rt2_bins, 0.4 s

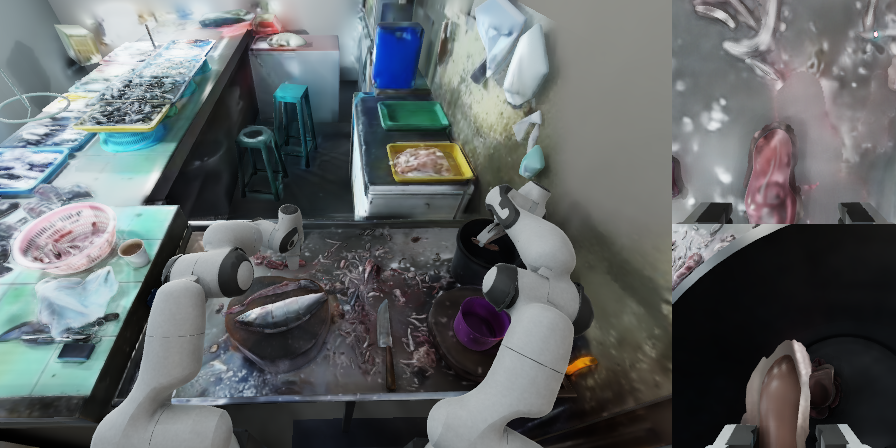R 691 -570 218, -9 34 -93, 59 -74 -33, 29. L 700 186 68, 0 1 -100, -99 -11 0, 53. Camera -86 -12 1129, 68 2 -73, 4 -100 1

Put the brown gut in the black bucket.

0 128 128 91 129 127 128 154 128 128 128 128 128 128 75
